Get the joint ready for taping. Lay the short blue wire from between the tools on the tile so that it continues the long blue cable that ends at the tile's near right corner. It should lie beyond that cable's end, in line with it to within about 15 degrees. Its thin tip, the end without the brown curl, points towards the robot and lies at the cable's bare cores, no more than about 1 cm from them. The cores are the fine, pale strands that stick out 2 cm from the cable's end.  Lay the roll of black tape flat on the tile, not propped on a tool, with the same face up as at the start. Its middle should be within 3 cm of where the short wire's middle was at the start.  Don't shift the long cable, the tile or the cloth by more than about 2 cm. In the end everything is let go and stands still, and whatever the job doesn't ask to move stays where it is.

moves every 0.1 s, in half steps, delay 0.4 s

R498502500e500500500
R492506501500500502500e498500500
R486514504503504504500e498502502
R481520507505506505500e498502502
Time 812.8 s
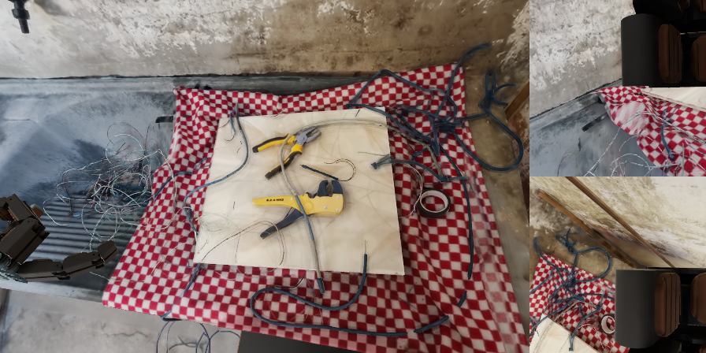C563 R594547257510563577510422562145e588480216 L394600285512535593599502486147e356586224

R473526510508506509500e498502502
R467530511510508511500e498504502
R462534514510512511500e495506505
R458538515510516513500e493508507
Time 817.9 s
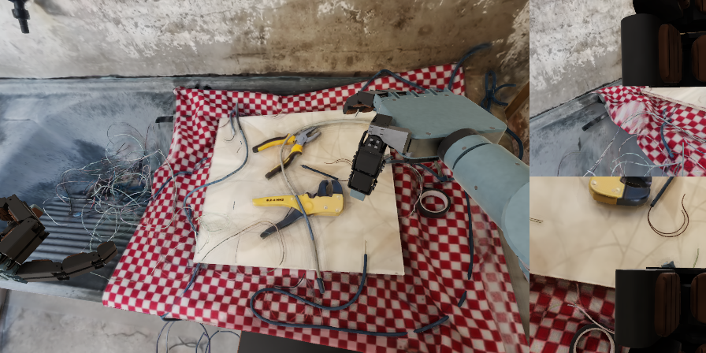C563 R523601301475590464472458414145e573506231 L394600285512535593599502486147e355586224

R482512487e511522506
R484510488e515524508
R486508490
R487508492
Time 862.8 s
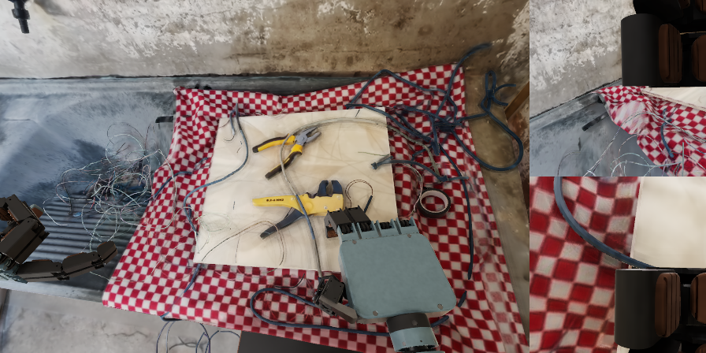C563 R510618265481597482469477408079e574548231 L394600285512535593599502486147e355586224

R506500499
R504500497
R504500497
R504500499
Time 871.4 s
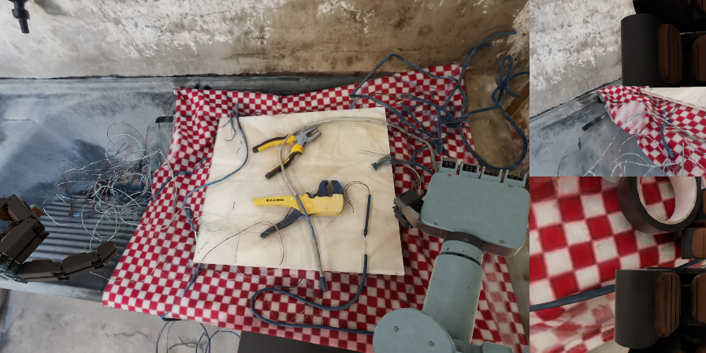C563 R553626290508599490422500438044e572550230 L394600285512535593599502486147e355586224

R494472503
R494474503
R493472505
R492472503
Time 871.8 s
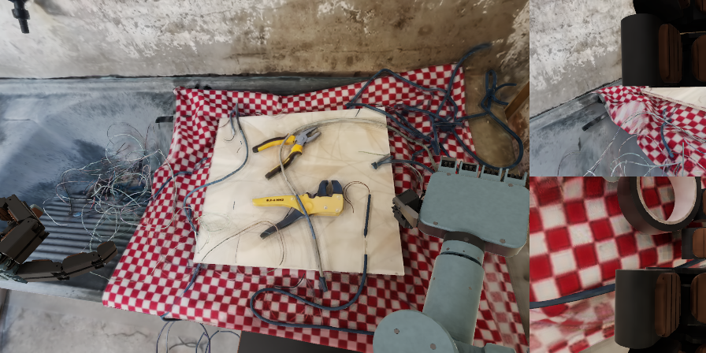C563 R553624289508599489422499437044e572549230 L394600285512535593599502486147e355586224

R494472503e509490503
R494474503e511492502
R498488502
hold
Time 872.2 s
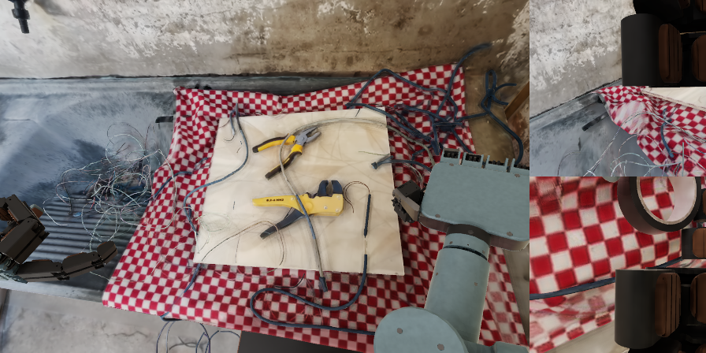C563 R551618290508599489422499437044e572545231 L394600285512535593599502486147e355586224

hold
hold
R489496506500496502490
R480492511501492504490
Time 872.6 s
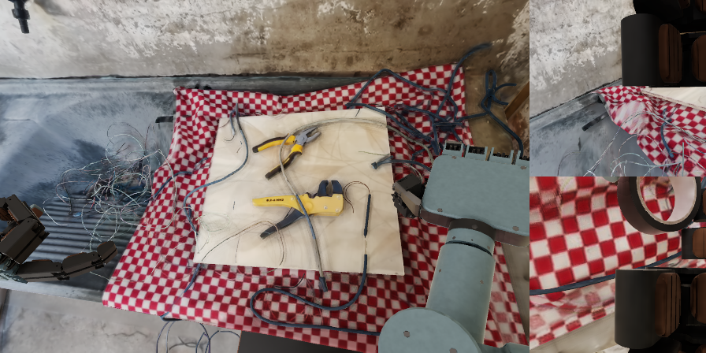C563 R550614290508599489422499437044e573543232 L394600285512535593599502486147e355586224

R480490511501492504490
R480490511500492502490
R478492514498490502490
R478492514499490504490
R478490514501492504490
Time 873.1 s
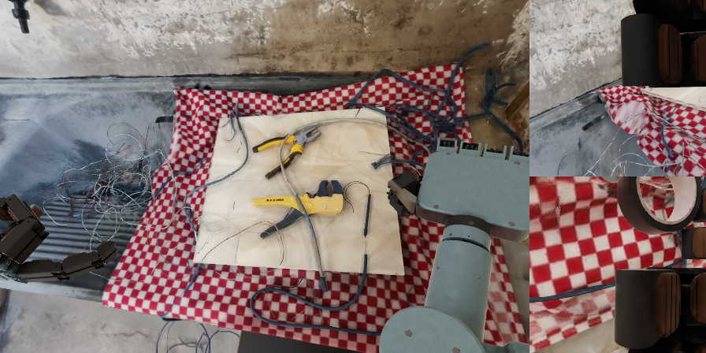C563 R548613292507599489424498435044e574542232 L394600285512535593599502486147e355586224

R487494508
R487496508500494502490
R480496511500492502490
R478496514500492502490e502508498
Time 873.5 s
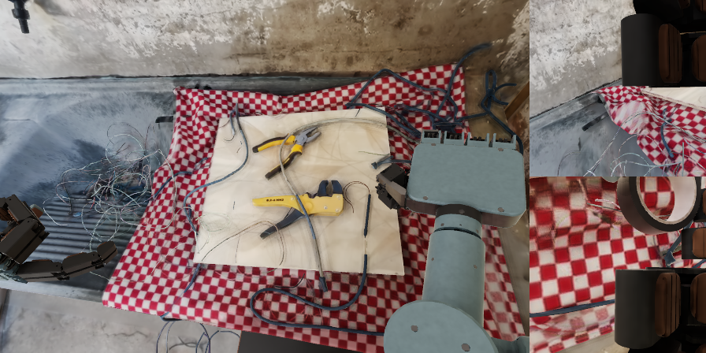C563 R543611295505599489429496429044e574540233 L394600285512535593599502486147e355586224

R478496514500492502490e504508499
R478498512501492504490
R476498512501492504490
R478496514500492502490
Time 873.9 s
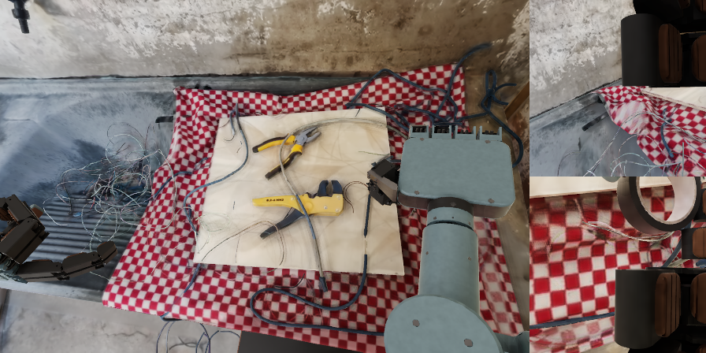C563 R539610297504599490433495426044e574539233 L394600285512535593599502486147e355586224

R482496513500494502490
R480498511499494504490
R476500512499492504490
R476500514500492502490
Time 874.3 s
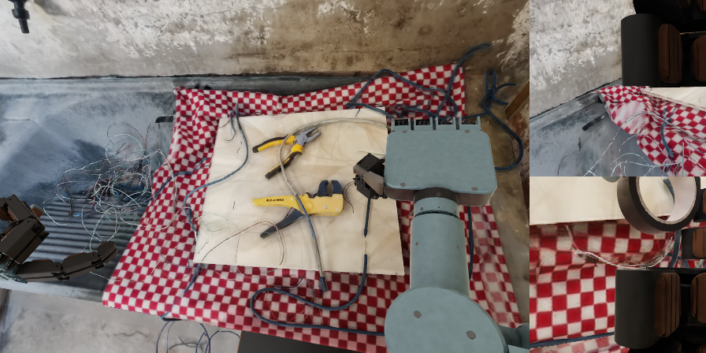C563 R534609300502599490438494422044e574540233 L394600285512535593599502486147e355586224

R478500514500492502490
R478500512501492504490
R478502512500492502490
R478502514500492502490
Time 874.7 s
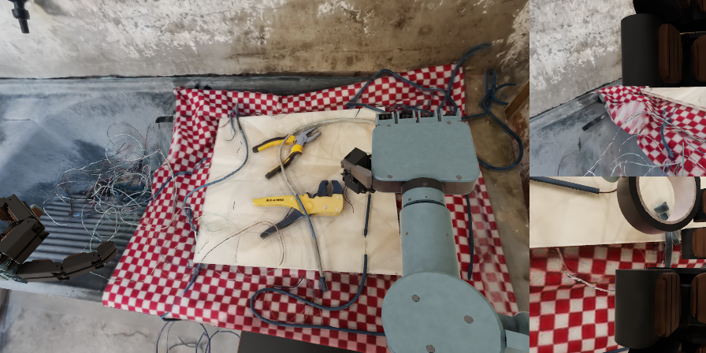C563 R529609302501599490443492418044e573539232 L394600285512535593599502486147e355586224

R480500511501492504490e504512497
R480502511500492502490e504514497
R480508511499492504490
R480506511499492504490
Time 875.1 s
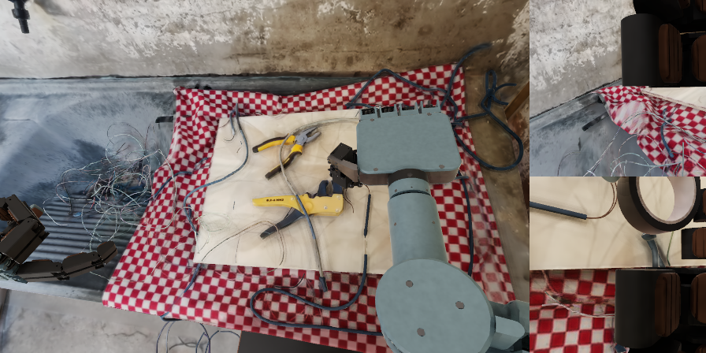C563 R524609305499600490449491415044e572540232 L394600285512535593599502486147e355586224

R480506511500492502490
R480506511500492502490
R483506511500492502490
R485504510500494502490
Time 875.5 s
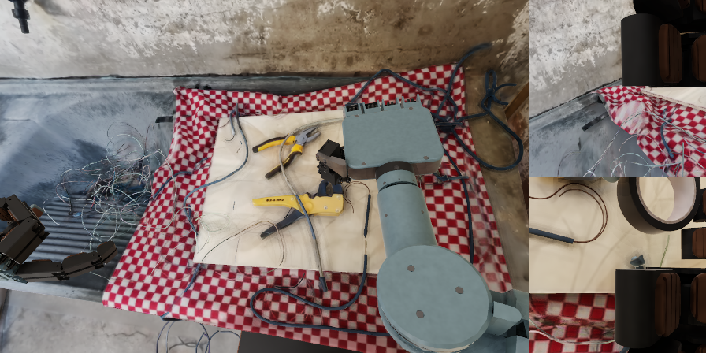C563 R519610308497599490455490411044e572542232 L394600285512535593599502486147e355586224

R487504508498494502490
R489508506
R492510503e495520495
R492510501e495520493
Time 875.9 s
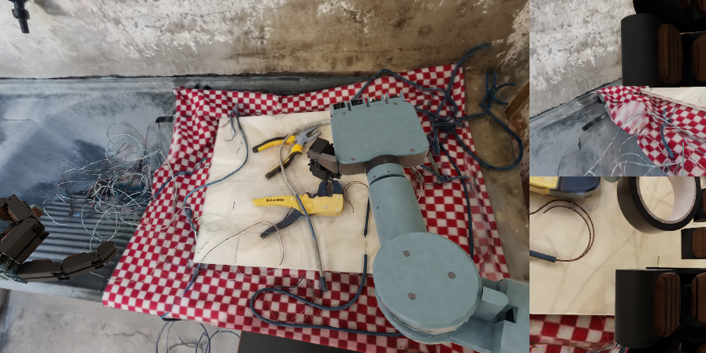C563 R515611311496599490461489409043e571543231 L394600285512535593599502486147e355586224

R494512503
R496508503
R494506501
R494508503
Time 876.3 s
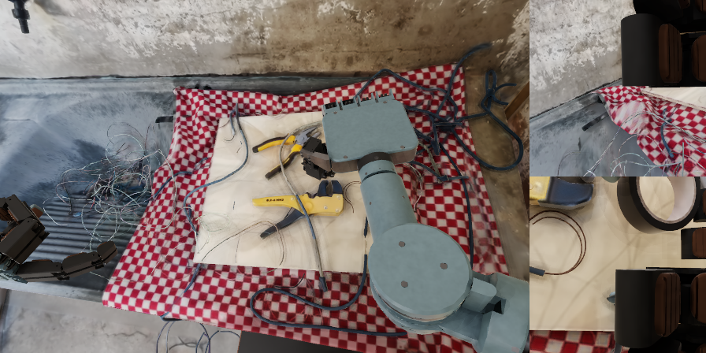C563 R512612312496599489463489408043e569545231 L394600285512535593599502486147e355586224

R496506503
R496506501
R496506503e499516494
R496504503e501516494
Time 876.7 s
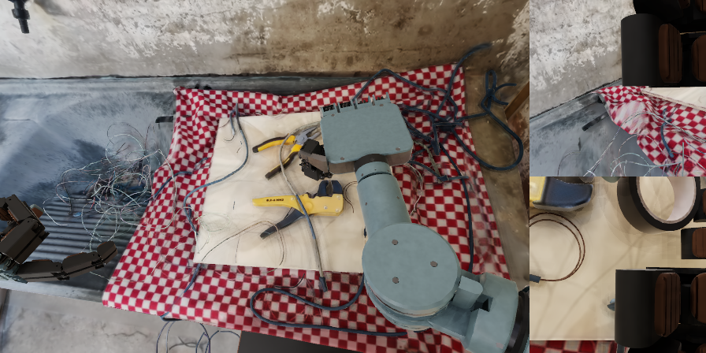C563 R511614312496599489463488408043e568547230 L394600285512535593599502486147e355586224

R500506500
R500504500
R500504500
R500504500
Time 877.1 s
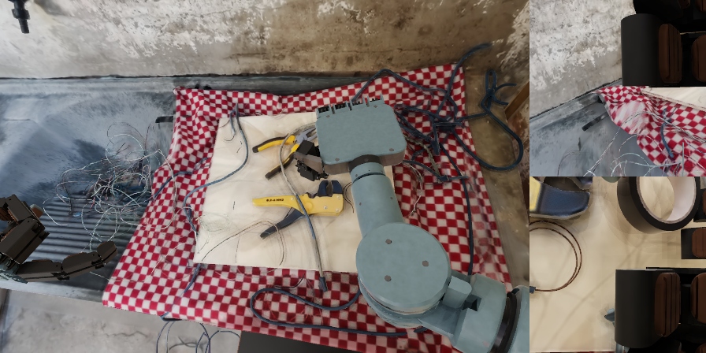C563 R510615313496599489463489408043e566549229 L394600285512535593599502486147e355586224

R500506500
R500506500
R500504498
R500504500
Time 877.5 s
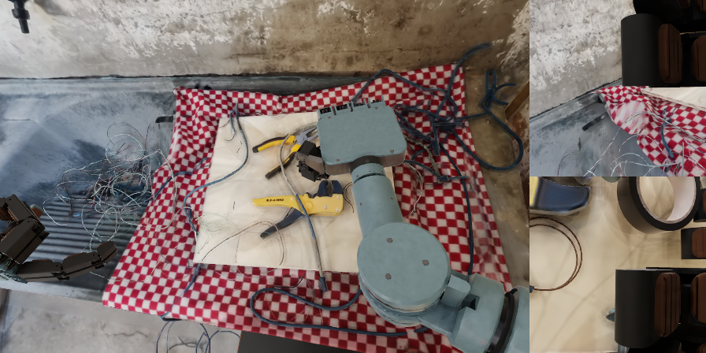C563 R510616313496599489463488408043e566550228 L394600285512535593599502486147e355586224

R500506500e503516495
R500506500e505518493
R502504500
hold
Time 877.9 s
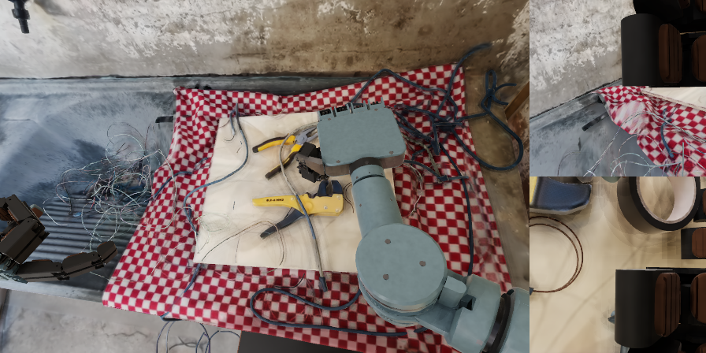C563 R510617313496599489463488408043e566551228 L394600285512535593599502486147e355586224

hold
hold
Re487476506
Re469452511
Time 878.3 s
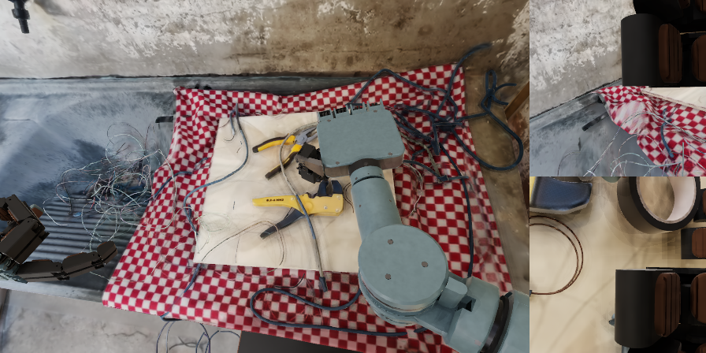C563 R510618313496599489463488408043e566552227 L394600285512535593599502486147e355586224

R498496502e467456507
R501492504
R497484509
R494482511503504506490
R495486509503502506490
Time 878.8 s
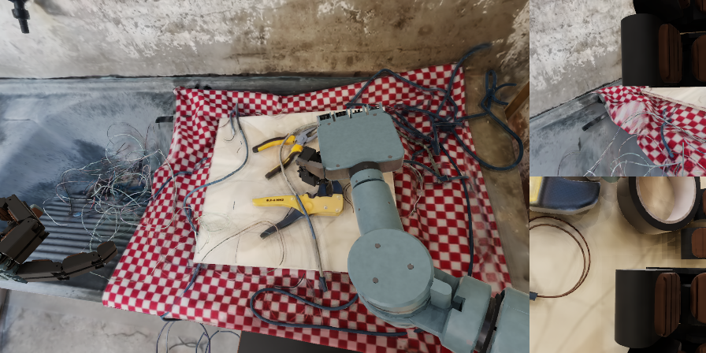C563 R510620312496599488463487408043e564548228 L394600285512535593599502486147e355586224

R499492504
R500494502
R498496502
hold
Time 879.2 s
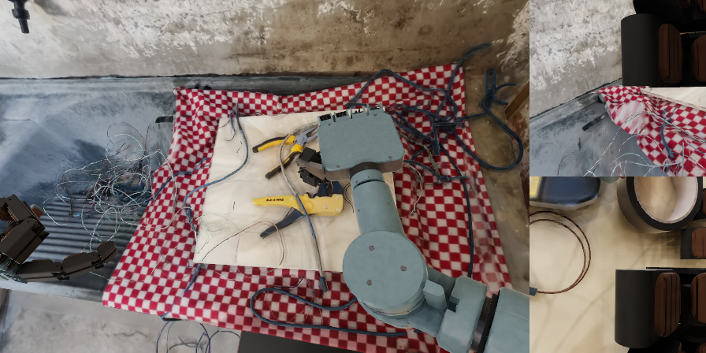C563 R510619312496599488463488408043e563547229 L394600285512535593599502486147e355586224

hold
hold
R500500500500500500519
R500502500500500500519
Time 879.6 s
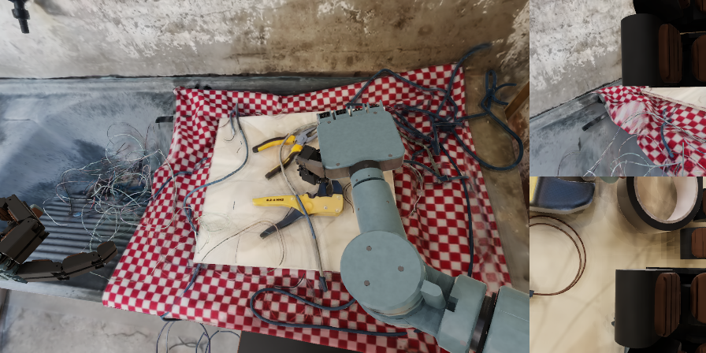C563 R510619312495599489463488408043e562546229 L394600285512535593599502486147e355586224

R500498498500500500523
R501494496500500500514
R500486498500500500507
R500476502e517498505
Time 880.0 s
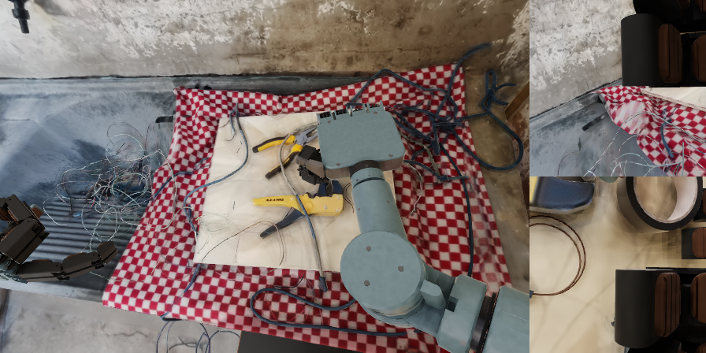C563 R510618313495599489463488408048e562545229 L394600285512535593599502486147e355586224

R500472502e521498505
R502478502
R504478499500502500512
R508474497500500500512
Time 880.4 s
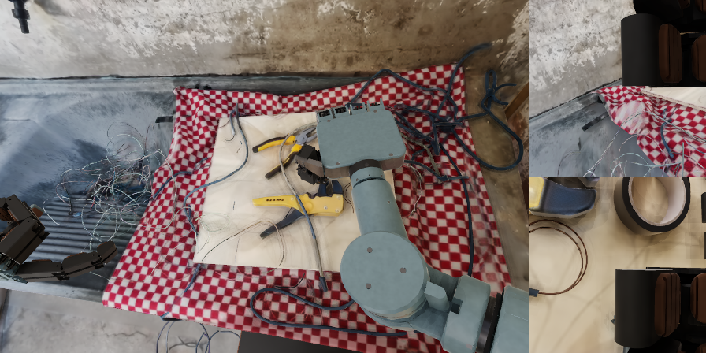C563 R510616312496599489463488408065e563544230 L394600285512535593599502486147e355586224

R508474497500500500505
R510474498
R506472499e523492504
R508472499e523494504
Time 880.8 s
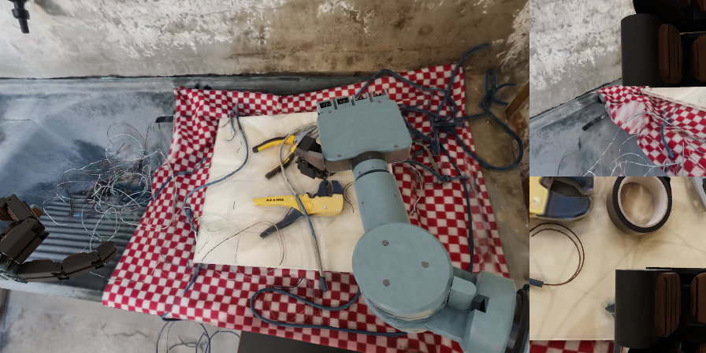C563 R510611312495599489463488408074e567542231 L394600285512535593599502486147e355586224

R508476499
R513480494500496500524
R519484491500492500523
R523484492500492500509
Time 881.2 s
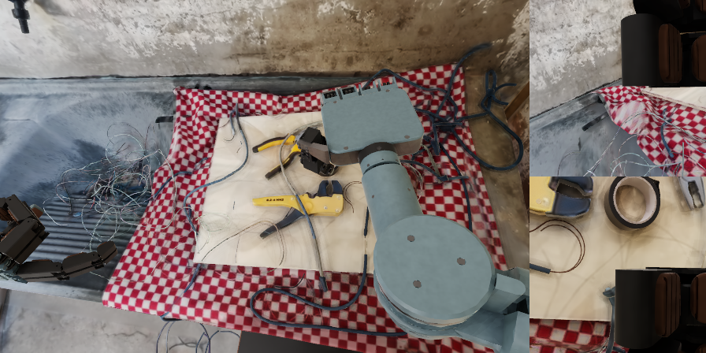C563 R512605311496599489463488408076e571538232 L394600285512535593599502486147e355586224

R523484490500492500500
R523484490502492500500
R523484492502492500500
R521486491500492500500
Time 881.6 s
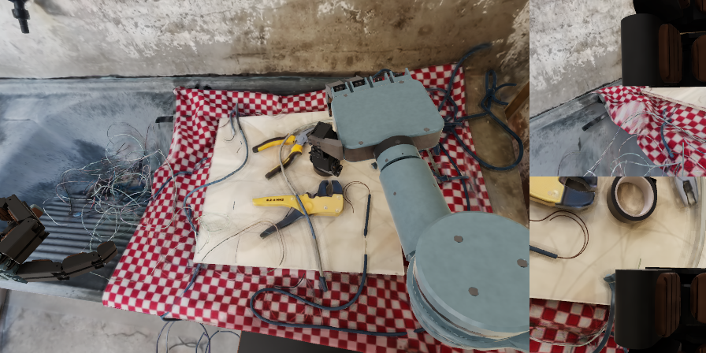C563 R515600310496599489466488407097e577535233 L394600285512535593599502486147e355586224

R519486491500494500500
R519490493500498500516
R517492495500500500516
R515494495500500498507
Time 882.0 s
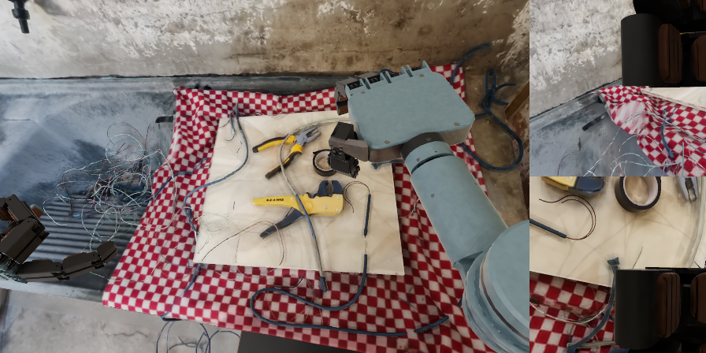C563 R519597307496599489472489405097e585530234 L394600285512535593599502486147e355586224

R515496495
R514496496
R512494496
R510496496
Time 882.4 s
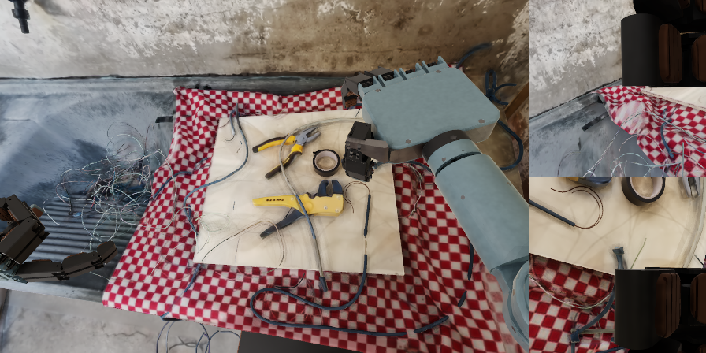C563 R523595306497599489474489404112e590527234 L394600285512535593599502486147e355586224

R510498496
R510496496
R508496497
R506498497
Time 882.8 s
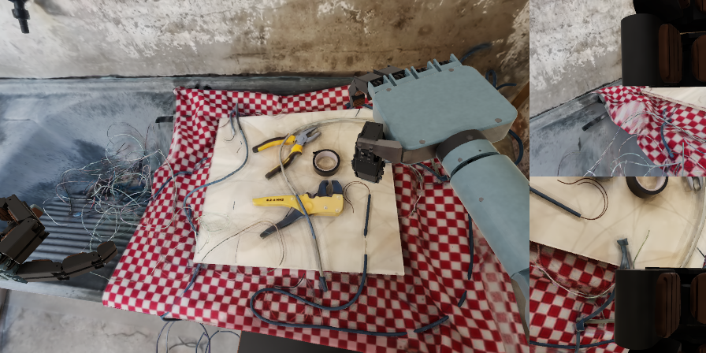C563 R525594304497599489474489404112e592526233 L394600285512535593599502486147e355586224

R506498499
R506498499
R506498499
R506500499
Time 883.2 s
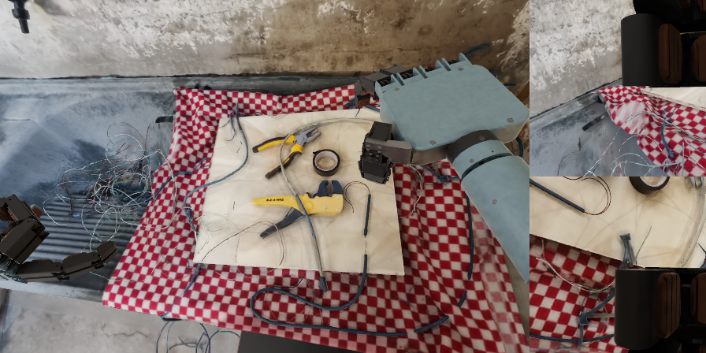C563 R527593304497599489474489404112e594525233 L394600285512535593599502486147e355586224

R506500497
R504500497
R504498499
R504498499
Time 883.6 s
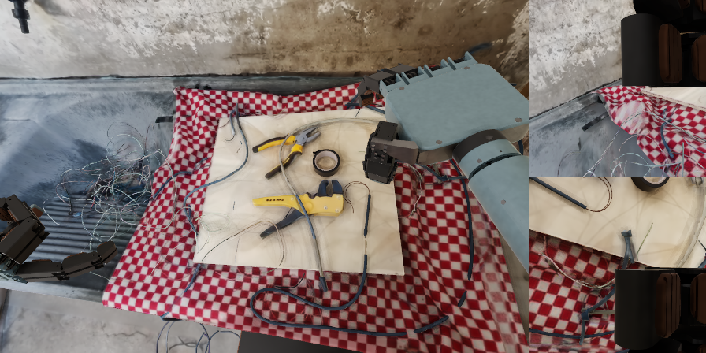C563 R528593303497599489474489404112e595524233 L394600285512535593599502486147e355586224

R504500499
R506498499
R506498499
R504498499
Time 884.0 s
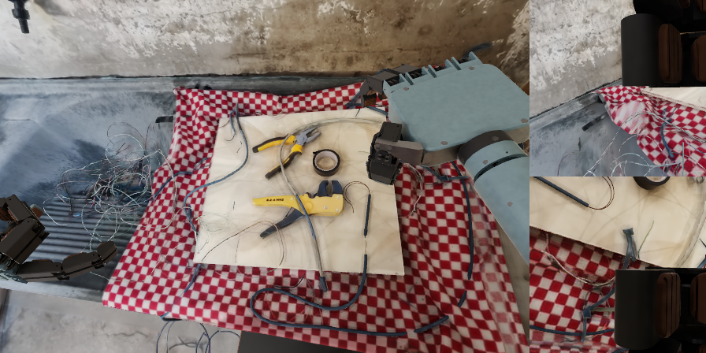C563 R529592303497599489474489404112e596523232 L394600285512535593599502486147e355586224

R504500497
hold
hold
hold
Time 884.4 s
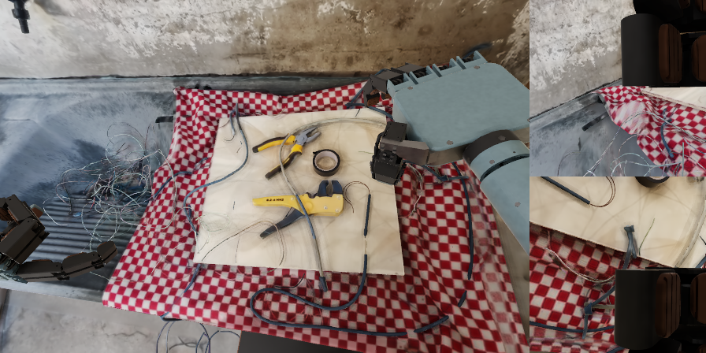C563 R530592303497599489474489404112e597523232 L394600285512535593599502486147e355586224

hold
hold
hold
hold
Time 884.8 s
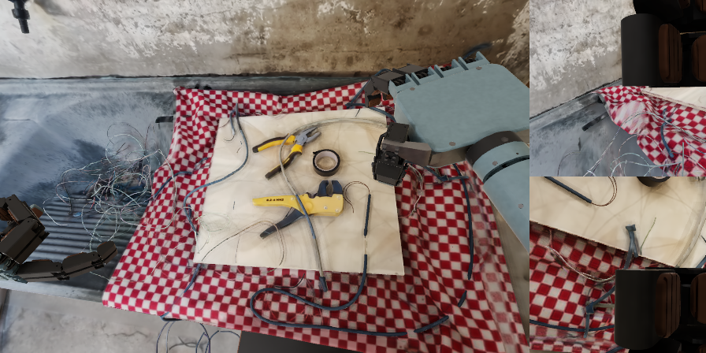C563 R530592302497599489474488404112e597523232 L394600285512535593599502486147e355586224

hold
hold
hold
hold
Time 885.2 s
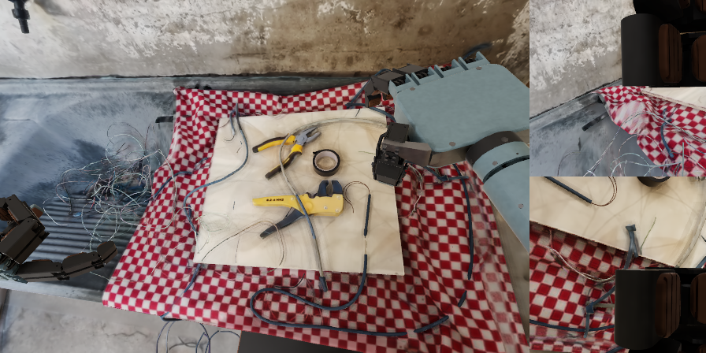C563 R530592302497599489474488404112e597523232 L394600285512535593599502486147e355586224

hold
hold
hold
hold
